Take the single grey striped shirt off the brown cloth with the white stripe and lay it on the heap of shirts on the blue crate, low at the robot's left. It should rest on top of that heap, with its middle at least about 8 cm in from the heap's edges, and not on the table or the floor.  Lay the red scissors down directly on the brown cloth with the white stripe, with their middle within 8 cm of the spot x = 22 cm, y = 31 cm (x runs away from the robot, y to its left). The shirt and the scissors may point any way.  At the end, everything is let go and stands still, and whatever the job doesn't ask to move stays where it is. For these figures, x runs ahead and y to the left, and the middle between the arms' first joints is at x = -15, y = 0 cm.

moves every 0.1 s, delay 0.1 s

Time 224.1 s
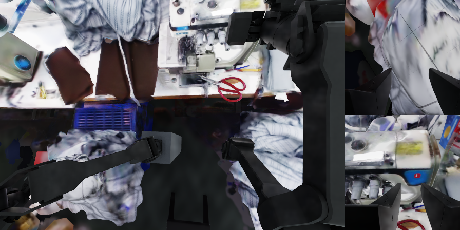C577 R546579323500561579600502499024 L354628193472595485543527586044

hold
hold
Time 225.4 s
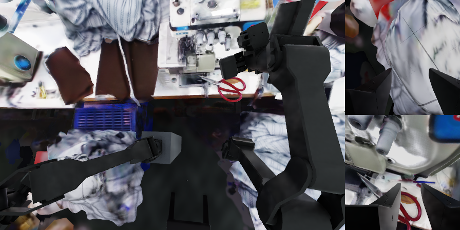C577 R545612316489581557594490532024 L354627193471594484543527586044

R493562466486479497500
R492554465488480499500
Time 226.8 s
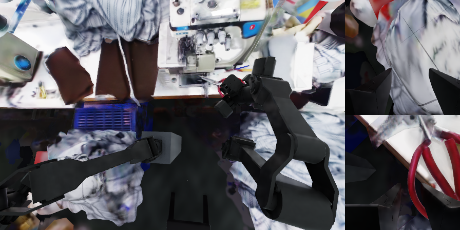C577 R540645293471592527571502570024 L354627193471594485543527586044

R498511504
R498509503
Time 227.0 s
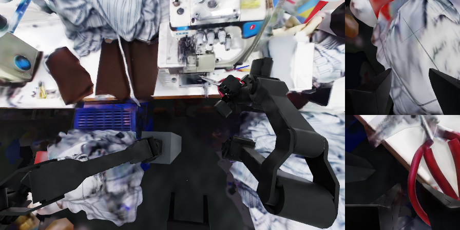C577 R539647294471592527571502571024 L354627193471594485543527586044

R498508502
R499505502
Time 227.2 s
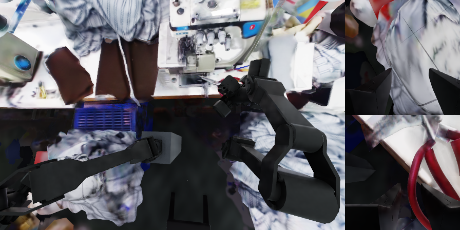C577 R539649295471592527571502571024 L354627193471594485543527586044

R500504500
hold
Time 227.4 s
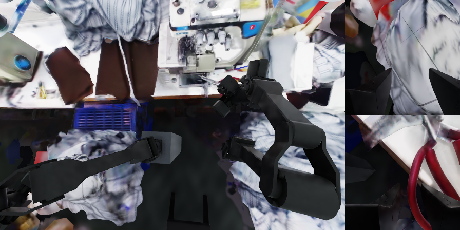C577 R539650295471592527571502571024 L354627193471594485543527586044

hold
R500500500500500500476
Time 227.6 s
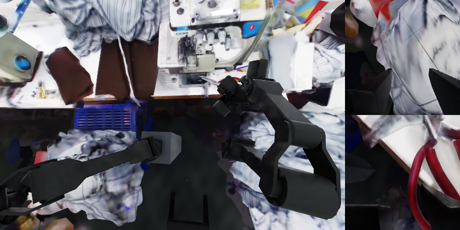C577 R539650295471592527571502571024 L354627193471594485543527586044

R500500500500500500476
R500500500500500500489
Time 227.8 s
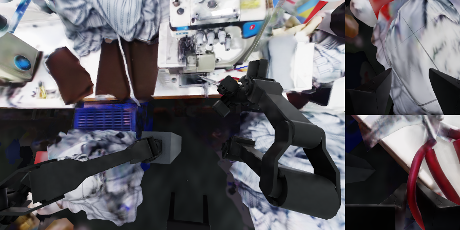C577 R539650295471592527571502571010 L354627193471594485543527586044

R500500500500500500491
R500500500500500500491
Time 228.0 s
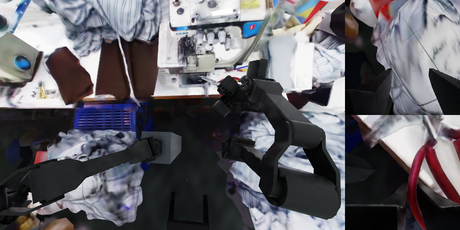C577 R539650295471592527571502571009 L354627193471594485543527586044

R500500500500500500491
R497480494500498500491
R495460487500496500491
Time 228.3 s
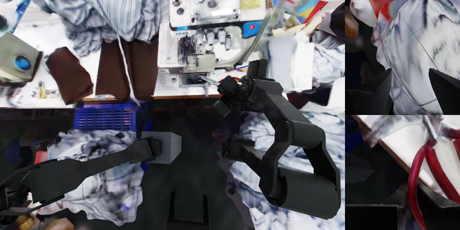C577 R539649295471592527570501571009 L354627193471594485543527586044

R485451486500495500491
R476454486500495500491
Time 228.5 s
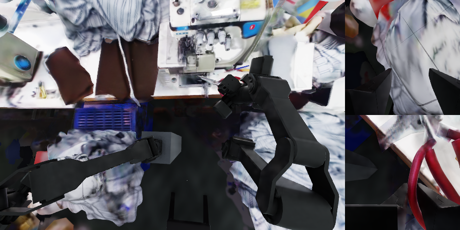C577 R537640292470592525568502573009 L354627193471594485543527586044

R469457488500495500491
R467459487500496500491
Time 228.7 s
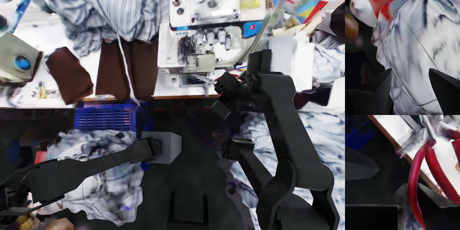C577 R532631289469592524565502576009 L354627193471594485543527586044

R464461489501496500491
R462463489501495500491
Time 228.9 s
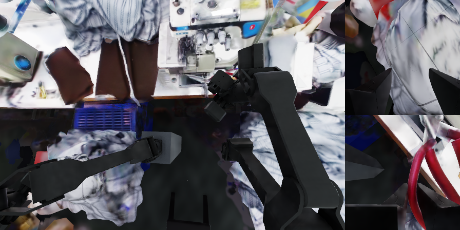C577 R525623287469592523563502578009 L354627193471594485543527586044

R461463490500495500491
R461463490500496500491
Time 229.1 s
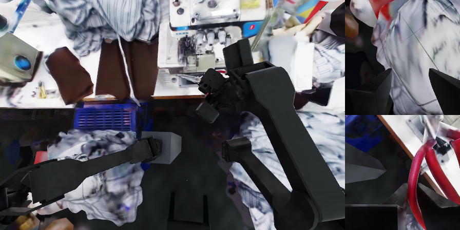C577 R517616285468592522560501580009 L354627193471594485543527586044

R461464489500496500491
R461464489500496500491
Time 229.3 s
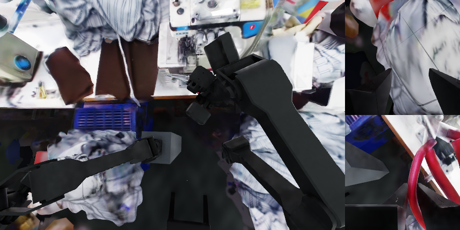C577 R510609283468592521558501582009 L354627193471594485543527586044

R461464489500495500491
R461465489500495500491
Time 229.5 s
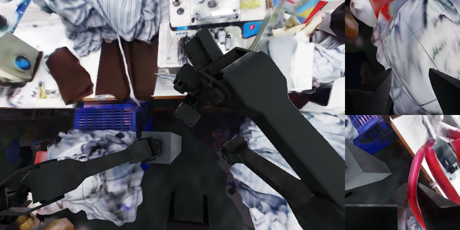C577 R502602281468592520555501584009 L354627193471594485543527586044

R477479494
R492493499
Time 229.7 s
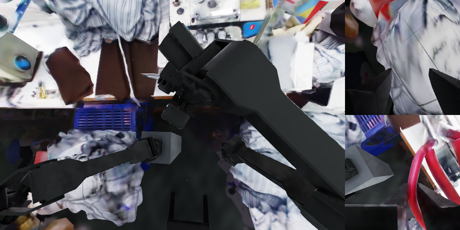C577 R495596279467592519552501585009 L354627193471594485543527586044

hold
hold
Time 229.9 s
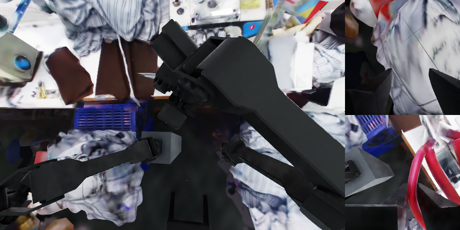C577 R494595279467592519552501585009 L354627193471594485543527586044

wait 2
R498499502
R491499506500499500491
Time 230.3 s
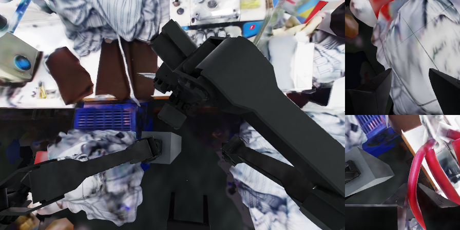C577 R494595279467592519552501585009 L354627193471594485543527586044

R482499513500498500491
R473499520500496500491
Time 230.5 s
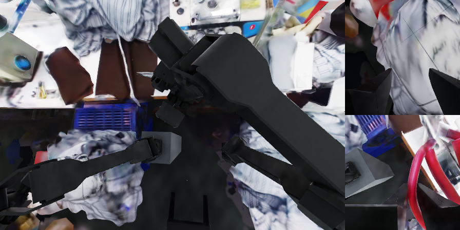C577 R492595280467593519552501586009 L354627193471594485543527586044

R465501526501495500491
R457505530501494500491
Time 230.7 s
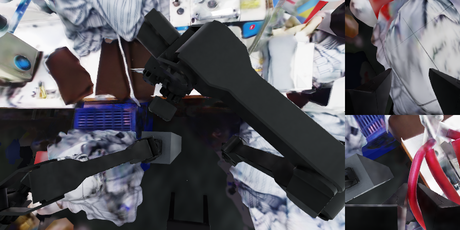C577 R486595285467593518549500587009 L354627193471594485543527586044

R451511533500493501491
R448517535500493501491
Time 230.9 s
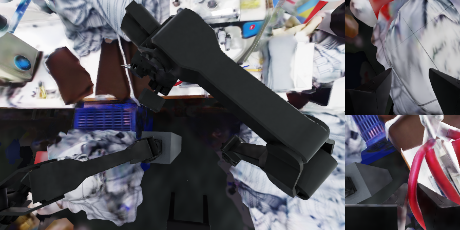C577 R477597291466593517545500589009 L354627193471594485543527586044

R445523535500493500491
R444529534500493500491
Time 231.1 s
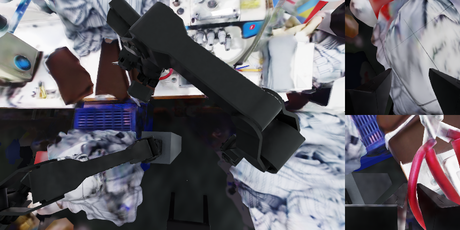C577 R466601298465593515541501591009 L354627193471594485543527586044

R445535531500492500491
R448539528500493501491
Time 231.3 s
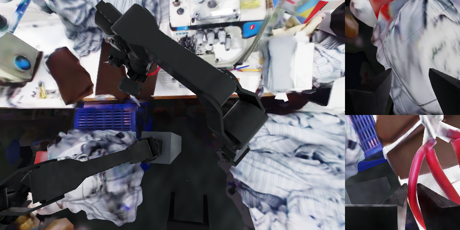C577 R455608305465593513536501593009 L354627193471594485543527586044

R453542524500493501491
R459542519500494501491
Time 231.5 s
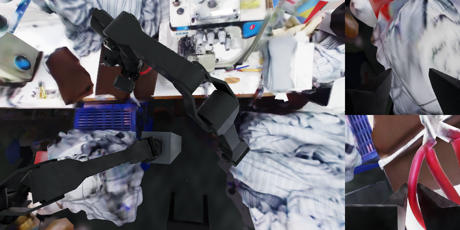C577 R446617310465593511532501595009 L354627193471594485543527586044

R465538515500494500491
R472533511500495500491
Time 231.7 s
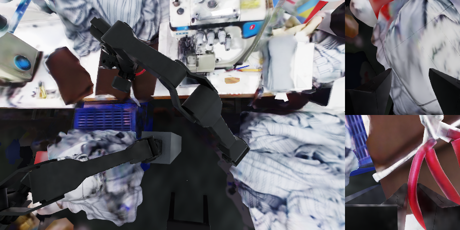C577 R438626314464593509528501596009 L354627193471594485543527586044

R480525508500497501491
R489515504
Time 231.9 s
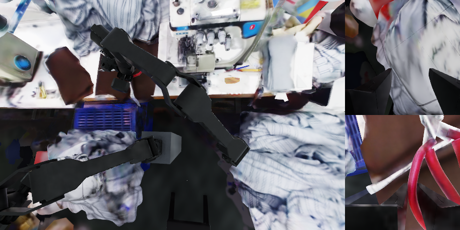C577 R433632315464593508525502597009 L354627193471594485543527586044

R495505502
hold
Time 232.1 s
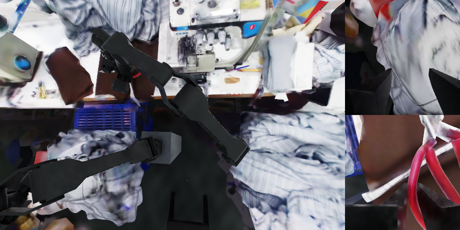C577 R431635316464593507524502597009 L354627193471594485543527586044

hold
hold
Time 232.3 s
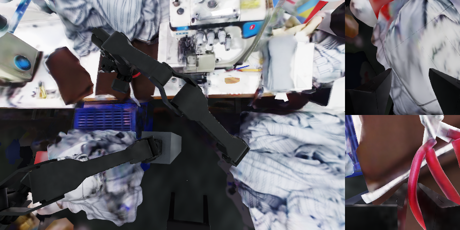C577 R431635316463593507524502597009 L354627193471594485543527586044

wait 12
R500506500
R500513500
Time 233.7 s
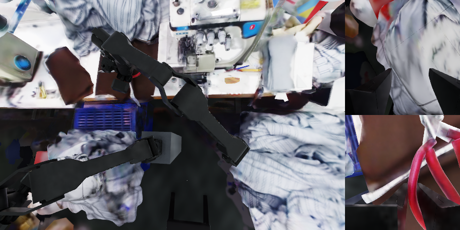C577 R431635316463593507524502597009 L354627193471594485543527586044

R500516499
R500515500
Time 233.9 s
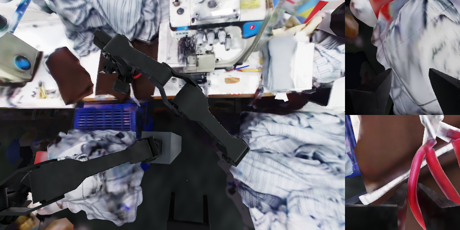C577 R431638316463593507524502597009 L354627193471594485543527586044

R500515500
R500515500
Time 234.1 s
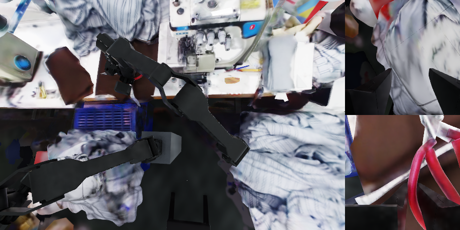C577 R431641316463593507524502597009 L354627193471594485543527586044

R501516500
R501512500
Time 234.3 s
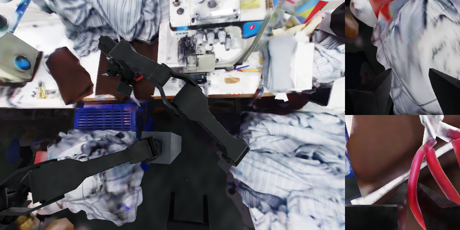C577 R431643316463593507524502597009 L354627193471594485543527586044

R500508501
R500508501
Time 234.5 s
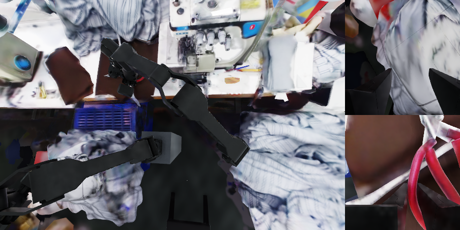C577 R431646316463593507524502597009 L354627193471594485543527586044

R501505500500499499516
R501503499500499499516
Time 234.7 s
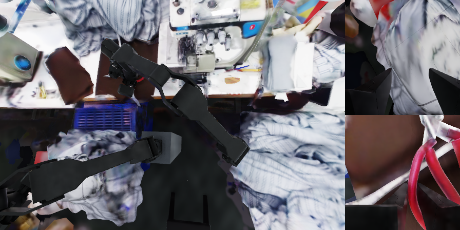C577 R431647316463593507524502597009 L354627193471594485543527586044

R500500500500500500515
hold
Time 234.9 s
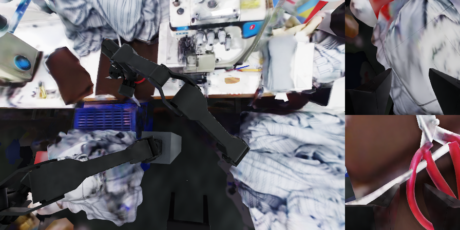C577 R431647316463593507523502597026 L354627193471594485543527586044

hold
R501502500
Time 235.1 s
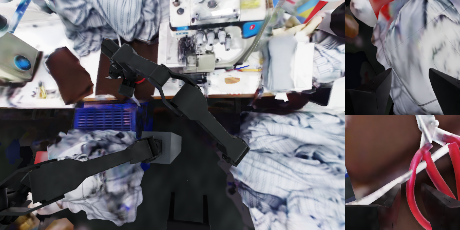C577 R431647316463593507523502597024 L354627193471594485543527586044

hold
R509479498
R518457495
R522444496
